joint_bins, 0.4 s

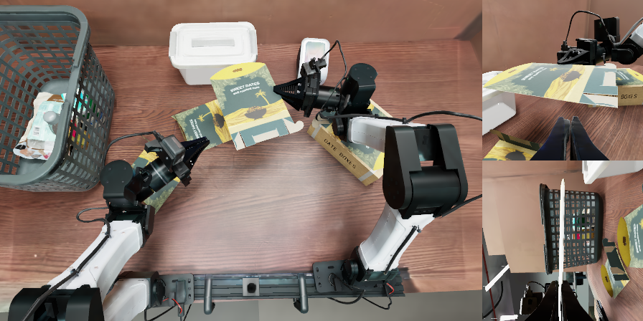R joints -2 117 60 50 -76 85, 441 -94 194, 26 97 -1, -5 0 -100, 2. L joints -4 75 19 54 51 2, 305 91 220, 57 -82 -1, -82 -57 -2, 0. Camera 60 29 792, 33 -3 -94, -8 -100 0

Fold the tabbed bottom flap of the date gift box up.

129 134 141 117 118 124 0 121 142 127 148 127 125 0
